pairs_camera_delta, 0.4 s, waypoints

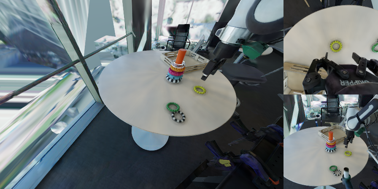R 350 -93 473, -2 69 72, -81 41 -42, 88. Camera 371, 1 -69 -72

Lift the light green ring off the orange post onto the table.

position x=+6 y=+0 z=-5 rotation rx=+0.0 ry=+0.7 rz=-0.5 grip=-1
